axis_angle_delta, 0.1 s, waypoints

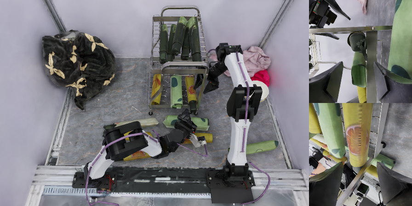R 419 -206 139, -1 55 -84, -6 -84 -54, 60. L 286 -130 103, 78 -62 -10, -12 1 -99, 54. Camera -158 12 962, 51 2 -86, 0 -100 -2

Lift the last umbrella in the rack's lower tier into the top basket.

right position: 0.0 0.0 0.0; rotation: 0.80 0.59 -0.11 0.2; gripper: 6.0
left position: 0.3 0.0 -0.5; rotation: -0.93 0.31 -0.21 0.5; gripper: 5.5
